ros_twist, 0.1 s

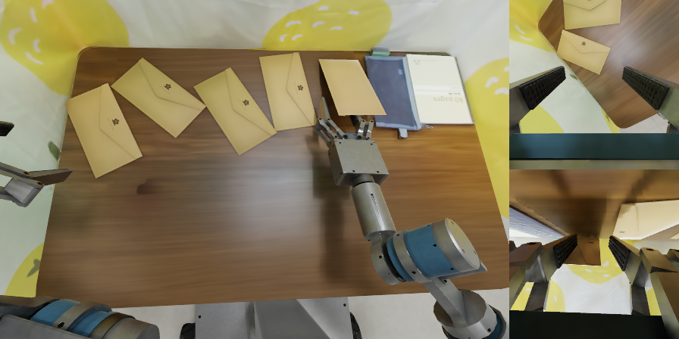R 560 -125 42, 92 -7 -38, 8 100 1, 55. L 416 400 174, 32 -1 -95, -64 -74 -21, 93. Camera 283 108 529, 25 -7 -96, -6 -100 6

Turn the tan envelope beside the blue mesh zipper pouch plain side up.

right_twist: {linear: {x: -0.079, y: 0.020, z: -0.056}, angular: {x: -0.03, y: 0.59, z: 0.10}}
right_gripper: {position: 0.057}
left_twist: {linear: {x: 0.000, y: 0.000, z: 0.000}, angular: {x: 0.00, y: 0.00, z: 0.00}}
left_gripper: {position: 0.093}
